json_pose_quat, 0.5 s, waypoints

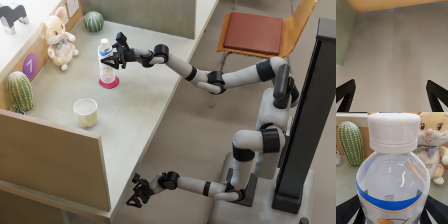R 777 8 152, 97 20 -13, 20 -98 1, 58. L 594 276 -436, 75 11 -65, -2 -98 -20, 89. Base. Camera 76 1437 1492, 19 -65 -73, -96 -28 0
{"right": {"position": [0.777, 0.008, 0.152], "rotation": [0.063, -0.746, -0.081, -0.658], "gripper": 0.058}, "left": {"position": [0.594, 0.276, -0.436], "rotation": [0.086, -0.908, 0.050, -0.408], "gripper": 0.089}, "base": [0.000, 0.000, 0.000]}

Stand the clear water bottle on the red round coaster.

{"right": {"position": [0.777, 0.006, 0.135], "rotation": [0.061, -0.750, -0.080, -0.654], "gripper": 0.016}}
